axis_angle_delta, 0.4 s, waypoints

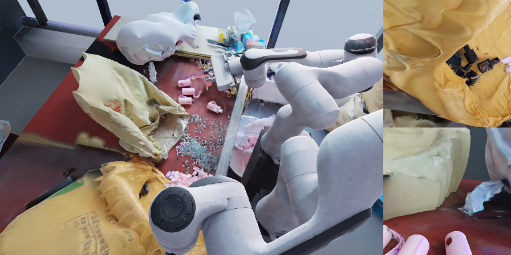R 357 -419 74, 91 31 -27, 32 -95 2, 30. L 298 361 312, 0 -1 -100, 2 -100 1, 78. Camera 248 471 1002, 11 -53 -84, -98 -20 0

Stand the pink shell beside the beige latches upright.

right position: 0.0 1.0 -0.4; rotation: 0.68 -0.54 0.50 2.0; gripper: 1.9
left position: 0.0 0.0 0.0; rotation: 0.74 -0.11 -0.67 0.1
